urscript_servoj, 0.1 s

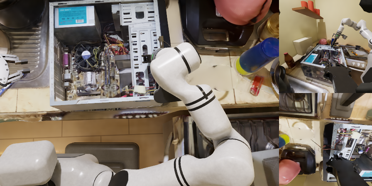R joints 55 23 -118 -90 -66 -82 25, 377 -309 181, 36 6 -93, -10 99 2, 6. L joints -39 -67 67 103 64 83 -158, 329 59 274, 25 -86 -44, -96 -28 0, 23. Camera 128 -248 928, 17 -1 -98, -3 -100 1
servoj([0.9657, 0.4027, -2.0634, -1.5788, -1.1504, -1.4328, 0.4294]) # right
rq_move(232) # right
servoj([-0.6775, -1.1737, 1.1761, 1.7929, 1.1230, 1.4427, -2.7661]) # left
rq_move(159) # left

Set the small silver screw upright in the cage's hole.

servoj([1.0087, 0.4005, -2.0935, -1.6347, -1.1965, -1.4270, 0.6273]) # right
rq_move(255) # right
rq_move(158) # left
